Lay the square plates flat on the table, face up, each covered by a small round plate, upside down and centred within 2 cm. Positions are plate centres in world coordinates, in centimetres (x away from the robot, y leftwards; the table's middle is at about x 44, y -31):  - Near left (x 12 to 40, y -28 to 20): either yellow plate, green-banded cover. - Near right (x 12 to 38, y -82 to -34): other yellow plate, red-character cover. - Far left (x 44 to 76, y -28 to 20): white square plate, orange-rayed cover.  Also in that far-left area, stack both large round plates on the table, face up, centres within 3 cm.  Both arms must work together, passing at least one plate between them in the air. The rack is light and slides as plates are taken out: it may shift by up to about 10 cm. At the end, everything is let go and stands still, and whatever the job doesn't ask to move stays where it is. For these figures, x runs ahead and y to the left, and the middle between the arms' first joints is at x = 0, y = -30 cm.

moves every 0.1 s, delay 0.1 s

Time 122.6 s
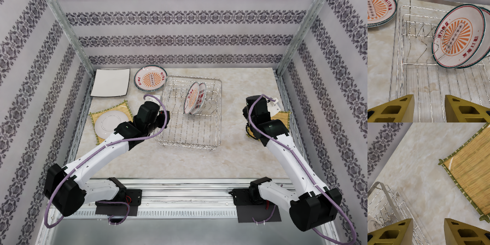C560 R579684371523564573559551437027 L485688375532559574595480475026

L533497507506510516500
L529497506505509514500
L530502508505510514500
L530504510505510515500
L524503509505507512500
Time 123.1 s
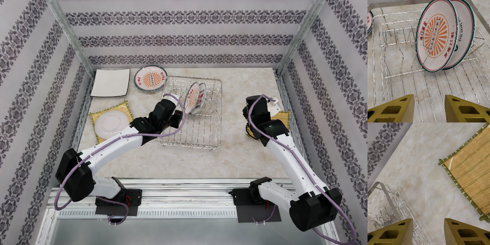C560 R579684371523564573559551437027 L498690378535560572591495460026

L523507510504507511500
L518508510504506510500
L519509512504505510500
L513506508503503508500
L510505506502502506500
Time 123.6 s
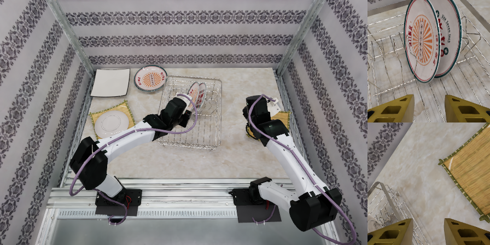C560 R579684371523564573559551437027 L506696382536561571587506451026

L507503507502501505500
L508504508502501504500
L507506507501501505500
L505505506500501504500
L505503504500500504500
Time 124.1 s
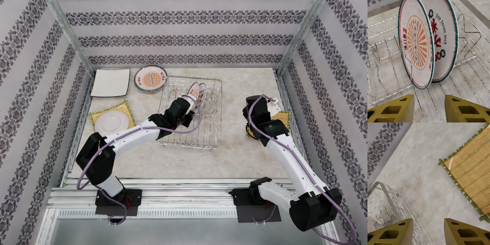C560 R579684371523564573559551437027 L509698384536560571585510448026

L505503504500500503500
L505504504500501503500
L504505504500500503500
L503504502
L503502501
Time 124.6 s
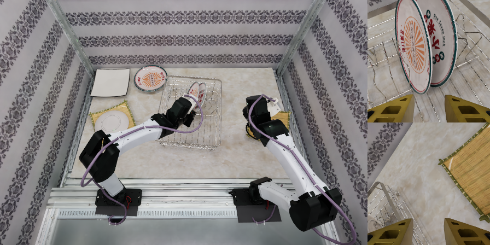C560 R579684371523564573559551437027 L511700386537560571584511447026

hold
L501502499498500503500
L501502499498500503500
L501502499498500503500
L500503498498500503500
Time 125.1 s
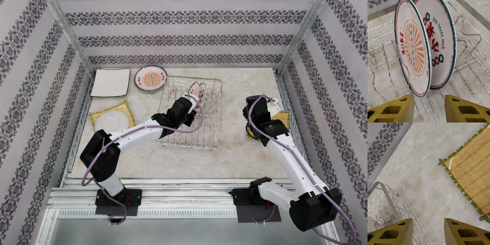C560 R579684371523564573559551437027 L512698386537559572584511447026

L497506497498499503500
L496507497497499503500
L496506498498499503500
L496504499
L498501500
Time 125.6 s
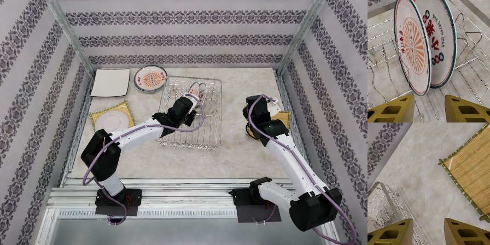C560 R579684371523564573559551437027 L511700386536561571584512447026

hold
hold
hold
hold
hold
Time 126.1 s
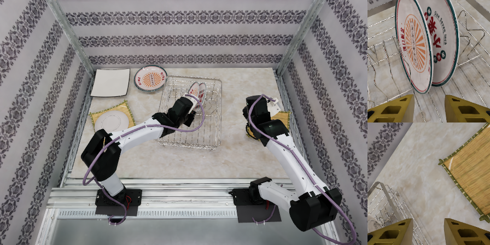C560 R579684371523564573559551437027 L510700386535561571584513448026

hold
L504500506
L506501512
L510504518
L511506519
L507504515
L502501510
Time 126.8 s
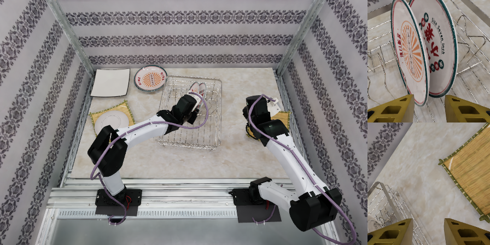C560 R579684371523564573559551437027 L514702391534562571584513448026

L501498504
L501497503
L501498503
L501498503
L502498502
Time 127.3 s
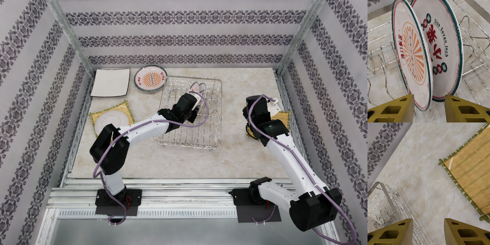C560 R579684371523564573559551437027 L514702392534562571584514448026

L505502505
L506505509
L506507511
L504506509
L504504507
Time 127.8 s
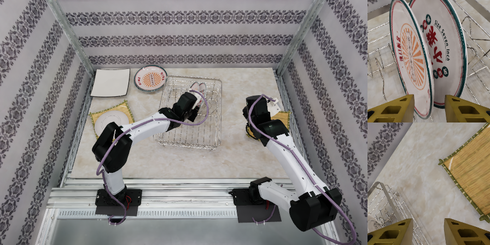C560 R579684371523564573559551437027 L515704394534562570584513447026

L505502507
L506502508
L505504508
L505505508
L503503506
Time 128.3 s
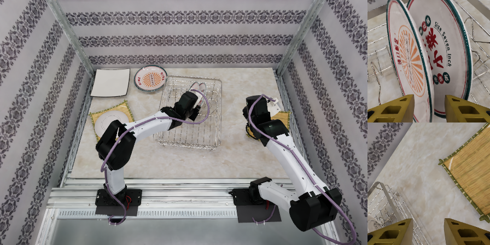C560 R579684371523564573559551437027 L517706397535562570584513447026

L502501504
L502500502
L502499501
L502499501
hold
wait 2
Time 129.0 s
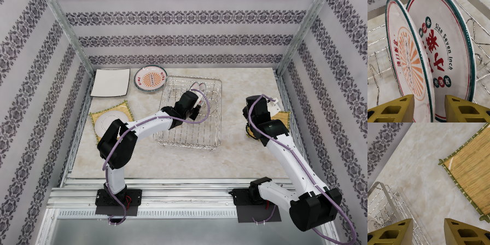C560 R579684371523564573559551437027 L517706397535561571584513447026

hold
hold
L499500499499500498491
L499499499499500496491
L497498498499500494479
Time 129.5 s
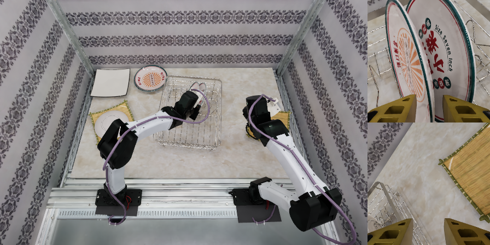C560 R579684371523564573559551437027 L517706398536561571584512447017

L494498498498499492483
L495494496498499493500
L497487495499500496500
L500473494499499497500
L504459494499499497500
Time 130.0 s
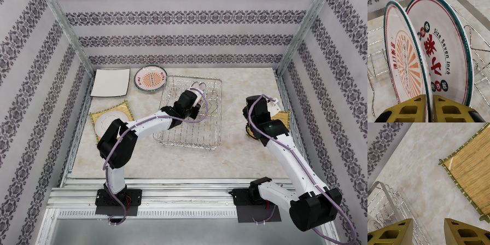C560 R579684371523564573559551437027 L518705398539560570584507447004

L506451494
L508443492501500497497
L505444488500499497497
L504447485
L503445481499498496497
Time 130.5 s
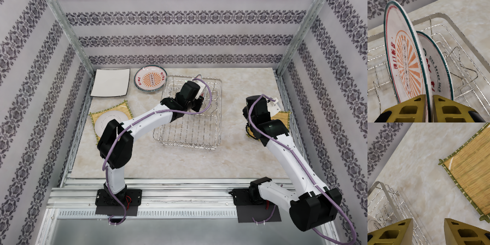C560 R579684371523564573559551437027 L522690399541560569584504447004

L501444478500498494497
L499444476500498493497
L492439478500496490497
L487431481502494486497
L475433488503491482497
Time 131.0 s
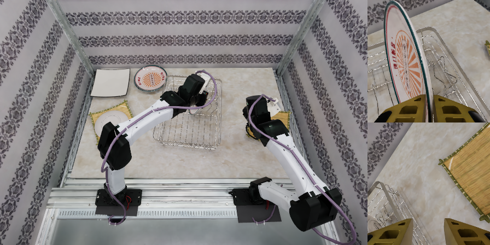C560 R579684371523564573559551437027 L525678395543559568585497448004

L465439494503489479497
L458452501503487478497
L450466510503485477497
L459476511504487480497
L464475512505488479497
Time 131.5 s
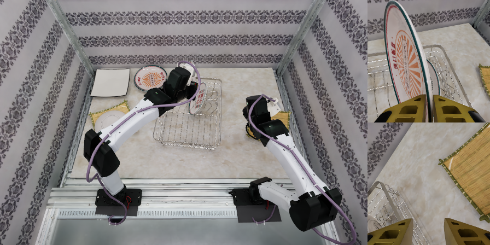C560 R579684371523564573559551437027 L510668398542551575591481462004

L466469511507489477497
L469464508508491478497
L464461510509489477497
L462460511510489476497
L467464509510490479497
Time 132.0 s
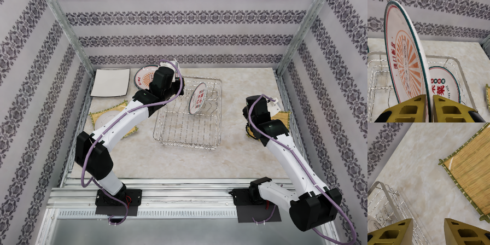C560 R579684371523564573559551437027 L498668405539544581590464476004

L464467509509490479497
L463468510510490478497
L465468508510491479497
L463469509510490479497
L463468509510491479497
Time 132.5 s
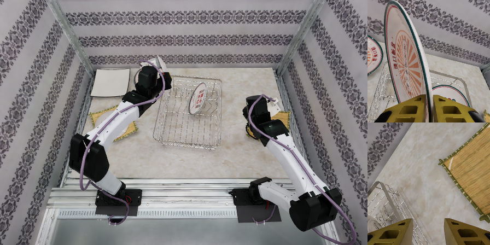C560 R579684371523564573559551437027 L483668412533537587585448489004

L465469507511492480497
L462471508511491480497
L462472508511491480497
L463472508511492481497
L462475509511492482497
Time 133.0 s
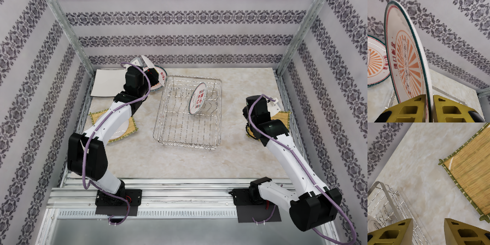C560 R579684371523564573559551437027 L468669419526530592575434500004

L463479510511492482497
L463485511510492482497
R494501500500500499500 L463490513509492483497
R487501500500499498500 L463496515508492483497
R483501500499499497500 L463501516507492484497
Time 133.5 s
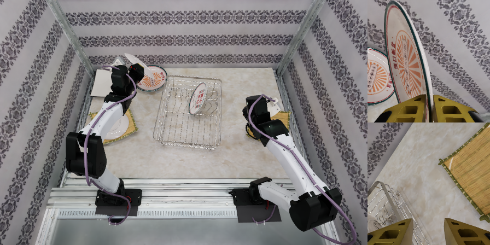C560 R577684371522564574561550438027 L451668426517521596561421506004

R488500500 L475498510506495487497
R483498500500502496500 L475496510507495488497
R475499499499501494500 L473495510508495487497
R466500499498500492500 L466497514508494486497
R479501498498503493500 L473496510507495489497
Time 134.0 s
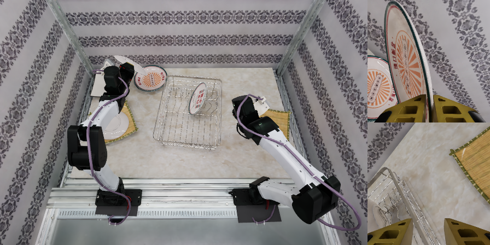C560 R564684373520564574568546442027 L438674432510518598548413511004

R482501497498504493500 L473495510507495489497
R480501497498504492500 L473490511508495488497
R470501497498502491500 L467489515509493487497
R480502497498502492500 L472486512509494489497
R483503496498503491500 L472483513510494489497
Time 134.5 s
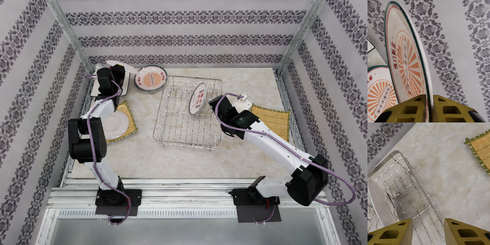C560 R550685374522564574573540444027 L425682437502520598535408518004

R481501496498503490500 L471480514511494489497
R470501497498501489500 L465480518511492488497
R481503496498502491500 L472480513510494490497
R483504496498502490500 L473485512510494490497
R481503496498502489500 L473488513510494490497
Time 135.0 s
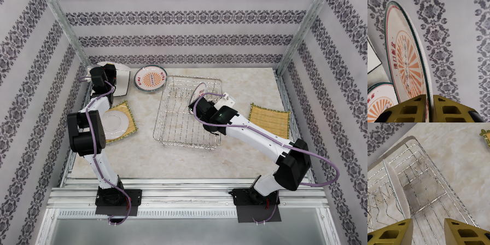C560 R538685375524564573576534445027 L413685442495519598522404519004

R474503498498500488500 L471489515510493490497
R473509500497500487500 L468496515509492489497
R479512502497501486500 L468500515509492489497
R488510502498501488500 L476495512510493491497
R495513504498501489500 L480498510510494492497
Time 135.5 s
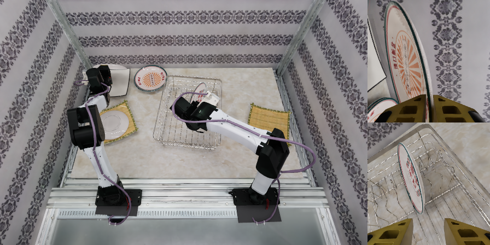C560 R523688378526563573581527447027 L402694449489519598507402520004

R500514505499501489500 L484497508510494494497
R500514508499501490500 L484495509510494495497
R502512505499501491500 L487488506510495497497
R504510506500500492500 L489486504510495498497
R506508507500500493500 L490484503510495499497
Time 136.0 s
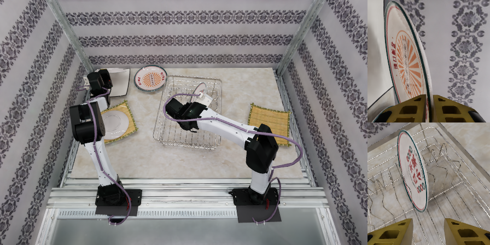C560 R521692380529564571582521447027 L399702451487520597500402520004

R507508509500500493500 L491486503510495499497
R507511508500501493500 L492490503508495499497
R508513508500501493500 L492490502508496499497
R508513506500501493500 L493488502508496500497
R509513505499501493500 L493487502508496500497
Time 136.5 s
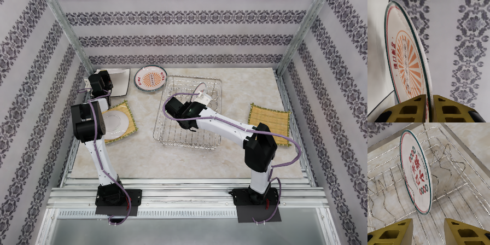C560 R520693382528563572583523448027 L399705452486519597497402519004

R511515505499501492500 L494488502508496500497
R512517504498501492500 L494488501507496500497
R511516503498501492500 L494486501507496500497
R510515501498501492500 L495484500507497501497
R510514500498501492500 L495482500507497501497
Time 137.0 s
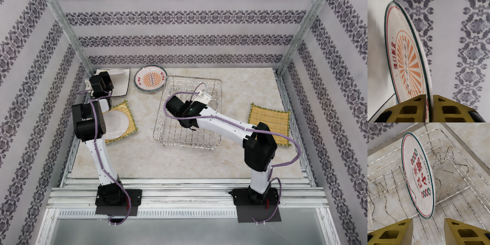C560 R520694384528562573583523449027 L398707452485518597497402518004

R510514499498501492500 L496482500507497501497
R510514499498501492500 L496483500507497501497
R510514498498501492500 L496483500507497501497
R510512499498501493500 L496485500506498500497
R507506499499501495500 L497490500504498500497
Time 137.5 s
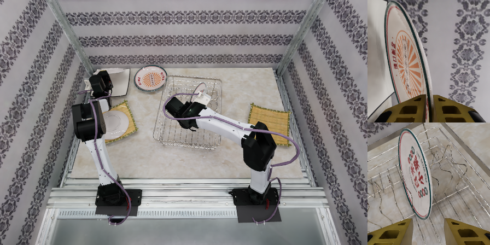C560 R521697384531562572584518448027 L397704452483514598497401514004

R505501500 L499494500
R503499499 L499496499
hold
hold
hold
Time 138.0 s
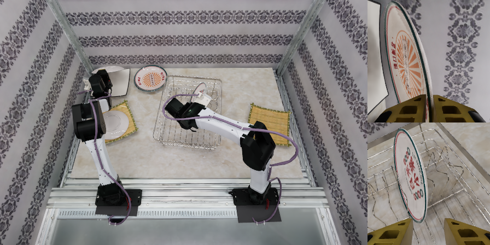C560 R522697384533561572583517448027 L397703452482512598497401512004

R501505504 L499512499501501500497
R503509509 L496524498502501501497
R504515515 L497524498
R503518520 L497527497
R498513516 L499521497
R494507510501498503500 L501512498
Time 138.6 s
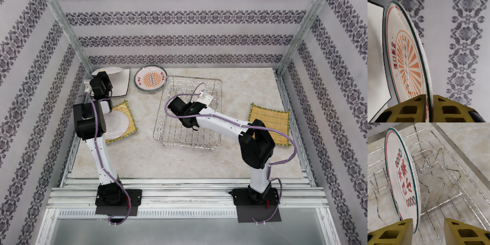C560 R526702388536561570583513446027 L395706452481509598497400509004

R491502504501498504500 L501509499
R492500502501498504500 L502511499
R495505507500499504500 L501514498495501499514
R497510513500499504500 L501515497492501499507
R500514518500499504500 L501516496487501498518
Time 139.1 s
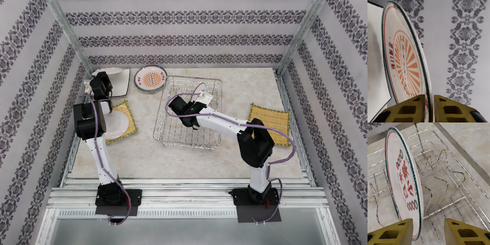C560 R526702390535560572583515447027 L395706452481508598497400508013

R501518520499499503500 L501520494480501497511
R498514514499498503500 L502526493473501497517
R493508508499497504500 L503523492470501497510
R492503503500497504500 L503514494470502497510
R492502502500498504500 L503509494471502497506
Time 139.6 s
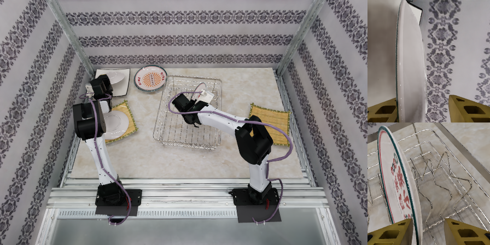C560 R528707395536560571583514446027 L395719450482533593493406532035

R493502501499498504500 L504511492470502497507
R493501501499499504500 L504518489468502497500
R494501500499499503500 L505523484468502497500
R496500501 L507531479469502497500
R496499501 L508536471473501497500
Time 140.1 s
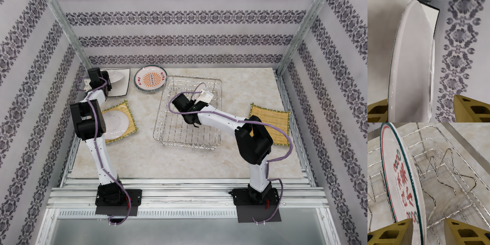C560 R527707395534562571584515447027 L394717452484553583492415553042

R497499501 L509538465477501497500
R498498501 L509523461482501498500
R499498502 L509506458485501499500
R499497502 L508477461490501499500
R499497502 L505448467495501501500
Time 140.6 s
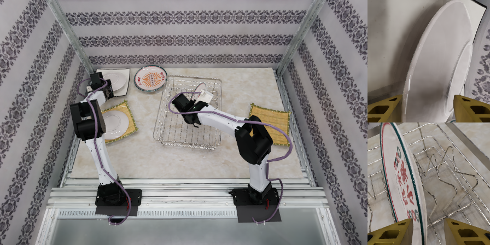C560 R527708395533562571584515447027 L397728441486568572490427567042

R498497501 L503442473
R499498501 L504449468497501501500
L505463462494501499500
L506477458491501498500
L506482453491501498500
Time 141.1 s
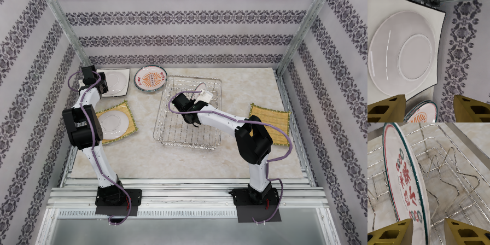C560 R527707395533562571584516447027 L396705436483561577491421561042

L507482448493501498500
L508483448493502498500
L508483447495502498500
L508484446496503499500
L509489443496503498500
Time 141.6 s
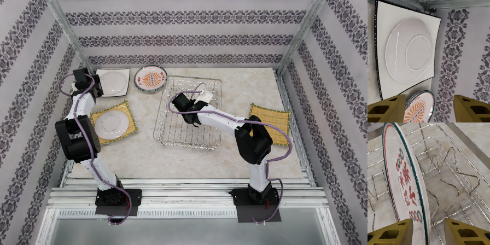C560 R527707395533562571584516447027 L395696422483560578490420559042

L509488446497503499500
L509488452498503499500
L510491458498503499500
L509496466497503498500
L509499471496503498500
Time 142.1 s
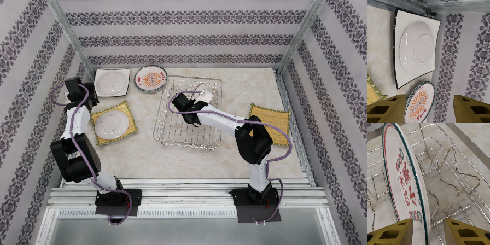C560 R527707395533562571584516447027 L395690407483557581490418556042

L508500474496503498500
L509501474495503498500
L509501476495502499500
L509502477495502499500
L509506478494502498500
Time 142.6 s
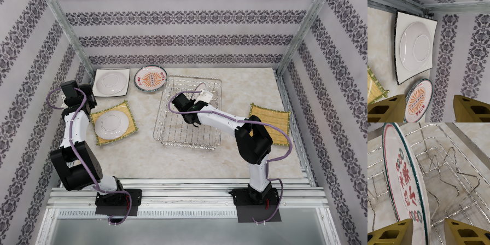C560 R527707395533562571584516447027 L395687403483554582491416554042

L508506478494502498500
L508506477494502498500
L509506478494502498500
L509506481494503498500
L509508484493503498500
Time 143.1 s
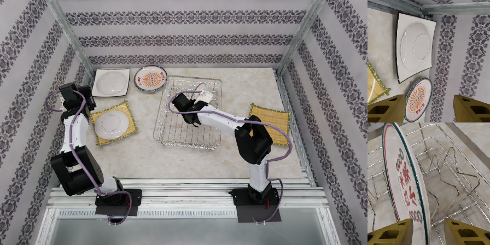C560 R527707395533562571584516447027 L395686400483553583491415552042

L509510485493502498500
L509510485493502497500
L509510485493502497500
L508509486493502498500
L506510488493501498500
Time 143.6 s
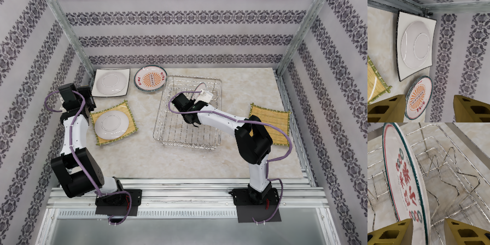C560 R527707395533562571584516447027 L396685399484554583492416553042

L504511491494501498500
L503511494495500498500
L502507497497500498500
L500503499
hold
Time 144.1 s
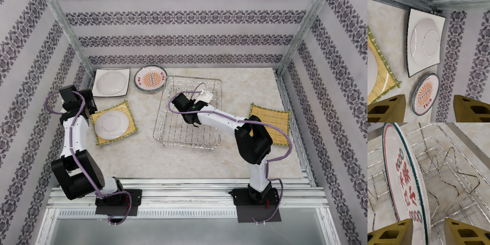C560 R527707395533562571584516447027 L397688396486559580491419558042

hold
L499498501
L499498501
L499498501
L499498501
L499498501
L500498502
L500498501
L500499501
L500498501
L500499501
hold
L500499501
R499499500500500498489 L500499501
R498498500500500497489
R497496499499501495477
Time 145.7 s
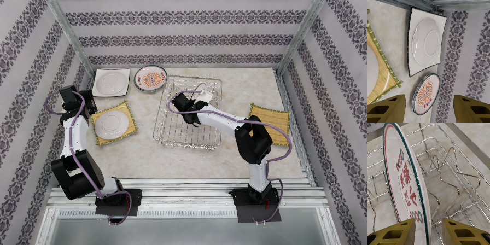C560 R526707396533562571583516447017 L397688396486559579490419558042

R498496498498501493482
R500490496498501494495
R502484495499501496500
R508465492499501500500
R513446490501500503500
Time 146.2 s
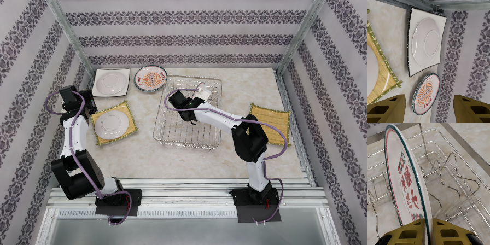C560 R526704396537562569584510446003 L397688396486559580490419558042

R520431484502500506497
R527418478502500508497
R522428481503500508497
R524428482503499508497
R525433480502498507497
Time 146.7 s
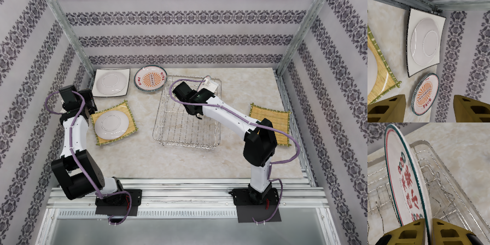C560 R532684392536562569583513445004 L397688396486558580490419558042

R530436479500497502497
R537436478498496497497
R543445480496494489497
R545454481494492482497
R546462481492490477497
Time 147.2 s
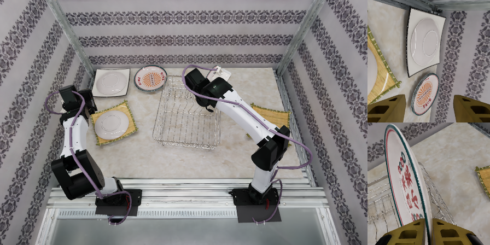C560 R541667388536563569585508448004 L397688396486558580490419558042

R546462483492490474497
R547460485494490473497
R548457485495490473497
R549459484496490472497
R549462484496490472497
